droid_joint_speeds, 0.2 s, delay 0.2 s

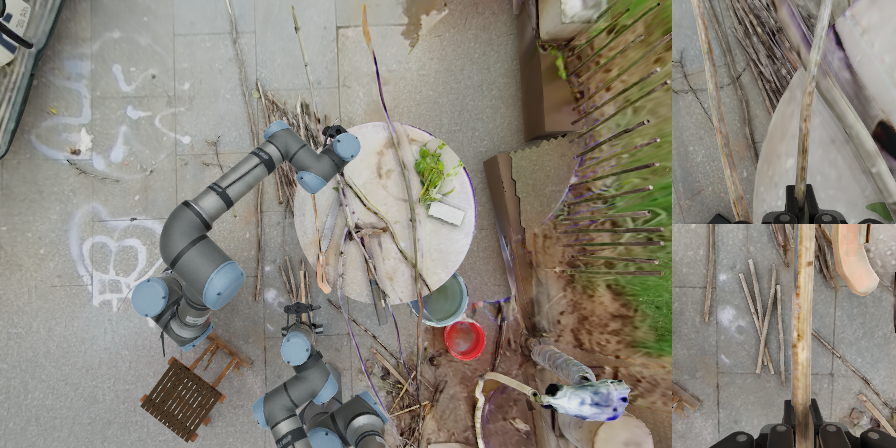R joints -17 -74 -134 -63 90 28, 225 -76 135, 0 0 -100, 70 -72 0, 12. L joints -94 -127 -73 -80 102 -34, 667 230 99, -17 22 -96, 46 -84 -27, 8. Camera 487 10 1507, 4 4 -100, 64 -77 0

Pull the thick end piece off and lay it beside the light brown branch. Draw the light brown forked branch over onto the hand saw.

[0.00, 0.00, 0.00, -0.01, 0.00, -0.01, 1.00, -0.19, -0.01, -0.09, 0.07, -0.06, -0.19, 1.00]
